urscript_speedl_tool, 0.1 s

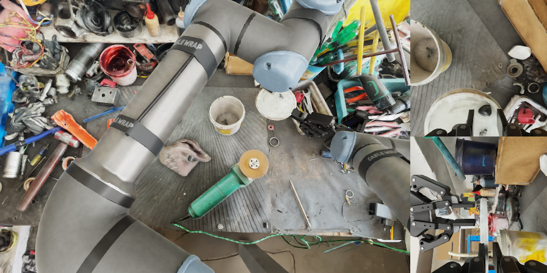R 255 648 239, -84 0 54, 0 100 -1, 13. L 194 619 312, 3 100 -2, 62 0 79, 29. Camera 793, 0 97 26, 100 0 0

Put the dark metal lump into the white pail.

speedl(in_tool([0.000, 0.000, 0.000, 0.00, 0.00, 0.00]), a=5) # right
rq_move(255) # right
speedl(in_tool([0.000, -0.001, 0.006, 0.00, 0.00, 0.00]), a=5) # left
rq_move(170) # left
